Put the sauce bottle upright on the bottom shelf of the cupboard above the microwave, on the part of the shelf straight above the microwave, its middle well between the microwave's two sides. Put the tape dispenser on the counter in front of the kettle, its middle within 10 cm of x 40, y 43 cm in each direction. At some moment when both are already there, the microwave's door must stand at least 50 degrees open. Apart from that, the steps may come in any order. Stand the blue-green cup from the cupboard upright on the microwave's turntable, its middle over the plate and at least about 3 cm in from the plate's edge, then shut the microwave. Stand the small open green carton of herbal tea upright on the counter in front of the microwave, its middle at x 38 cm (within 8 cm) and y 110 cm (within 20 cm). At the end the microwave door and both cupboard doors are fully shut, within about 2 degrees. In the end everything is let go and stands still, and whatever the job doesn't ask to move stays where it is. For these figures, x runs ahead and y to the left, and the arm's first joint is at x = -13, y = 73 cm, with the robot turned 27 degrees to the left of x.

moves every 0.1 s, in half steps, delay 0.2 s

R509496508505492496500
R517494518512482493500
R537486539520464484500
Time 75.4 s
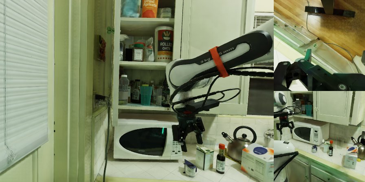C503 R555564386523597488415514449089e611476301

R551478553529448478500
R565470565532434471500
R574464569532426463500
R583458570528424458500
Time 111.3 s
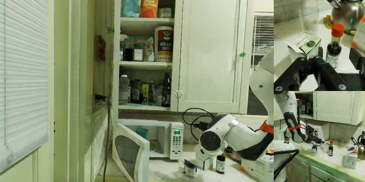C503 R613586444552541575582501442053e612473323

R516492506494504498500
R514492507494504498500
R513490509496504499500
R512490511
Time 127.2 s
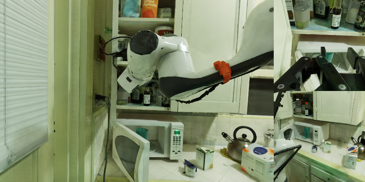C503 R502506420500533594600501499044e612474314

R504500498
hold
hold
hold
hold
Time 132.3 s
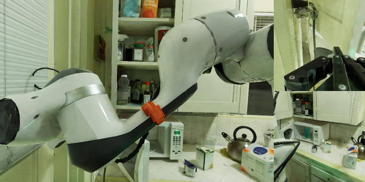C503 R465534390519518596598501480000e565484331

R512496558
R527494542502494497500
R542492530502492497500
R562490527504490498500
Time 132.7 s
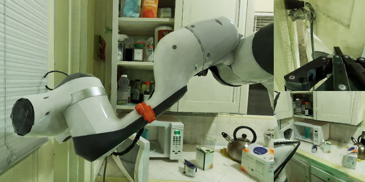C503 R467535399523519595597501477000e565484333

R579492526504488498500
R607492535504488498500
R627494544501488498500
R649496561500488500500
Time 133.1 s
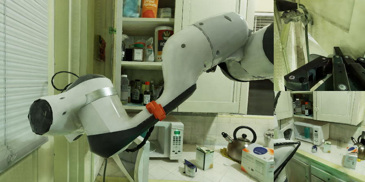C503 R474534402521517596598500479000e573480331

R664498571500488500500
R670500580500488500500
R670500584503488499500
R660500592503486499500
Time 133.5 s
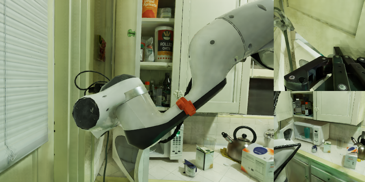C503 R493534413518519597598500482000e588475324

R646500598504486498500
R632500605504484498500
R620500611504484498500
R604502618504484498500
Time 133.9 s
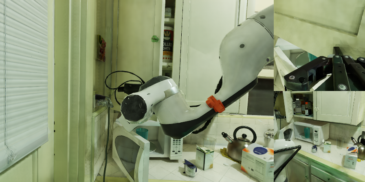C503 R515533430515519597599501485000e603473318

R593504624502486497500
R577506623502486497500
R562508623501488496500
R544508621501488496500
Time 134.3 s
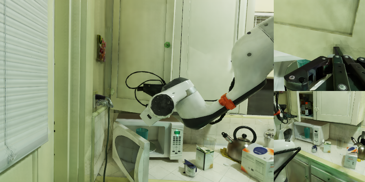C503 R529533447511518598599501489000e608473317

R528510620501488496500
R516512614499488497500
R509516609498488496500
R503516596498488496500
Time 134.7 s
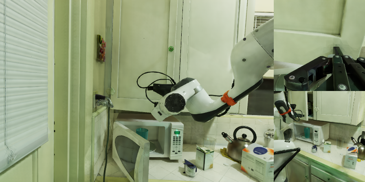C503 R540532465508517598600502492000e606473322

R499516584498490496500
R494514566498490496500
R490514551498490496500
R489514538501490496500
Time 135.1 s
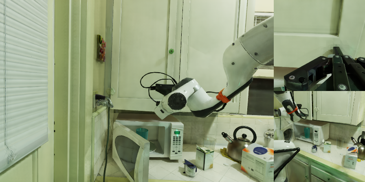C503 R543532477506517598600502493000e603473329

R491514532501492496500
R491514528498492496500
R493514524498492496500
R493512524498492496500
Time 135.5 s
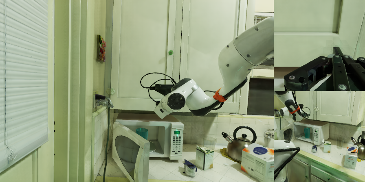C503 R543532481506516598600501494000e601474332

R494514523498492496500
R492514519498492496500
R493514514498492496500
R492514512498492496500
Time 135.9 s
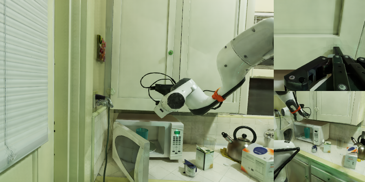C503 R543532483506517598600502494000e600474334

R492514512498492496500
R492514512498492496500
R492514512498492496500
R495514511498494496500
R498512511
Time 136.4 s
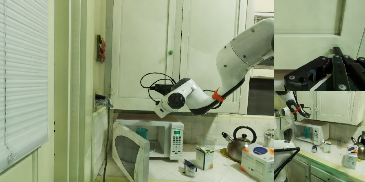C503 R542532483503517598600501496000e600474334

R498510511
R498510511
R498508511
R498508511
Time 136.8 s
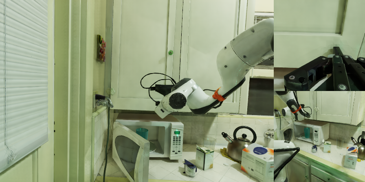C503 R542533483502517598600500498000e600474334

R499506487
R497502464
R502512432498504499540
R510522398494508498540
R529548373490518501540
R547570358486526500540
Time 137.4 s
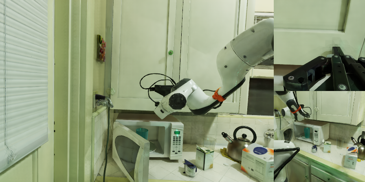C503 R541534481502518598600500498007e600474333

R563600359481532497540
R573622366476536496540
R578638379473538497540
R582646391471540497540
